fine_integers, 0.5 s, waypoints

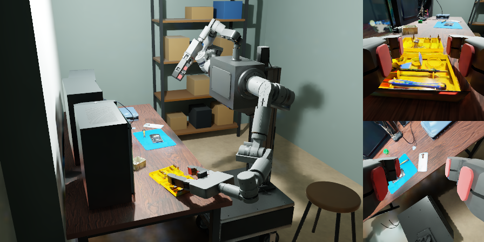R 182 -510 340, 57 -2 -82, -52 -78 -35, 106. L 455 329 51, 30 -93 -20, -95 -30 -4, 106. Camera 935 1680 852, -32 -88 -34, -94 34 0
18187,-50977,34034,-26724,9423,-8460,10600,45480,32912,5106,15930,-12087,13378,10600

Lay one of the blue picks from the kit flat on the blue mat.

18182,-50978,34039,-26722,9421,-8459,10600,46065,33149,4636,15930,-12102,13401,10600
